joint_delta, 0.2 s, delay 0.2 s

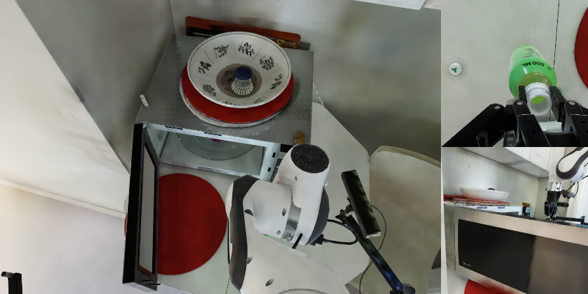R joints -6 -2 -18 -136 -1 134 -1, 453 -193 242, 1 2 -100, 39 92 2, 27. Camera 226 -11 1039, 50 -6 -86, -13 -99 0

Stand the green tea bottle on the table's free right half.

R470536469486496546513473
